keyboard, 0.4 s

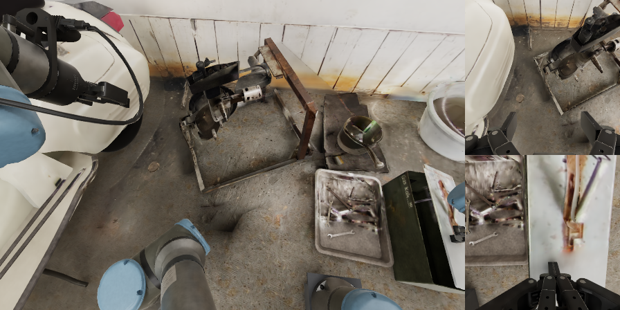R 656 693 77, 0 100 0, 98 0 -22, 1. L -305 323 335, 4 87 49, 99 2 -11, 88. Camera 939, -5 87 50, 100 5 0

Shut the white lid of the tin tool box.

R> a4 f12 w1 x1
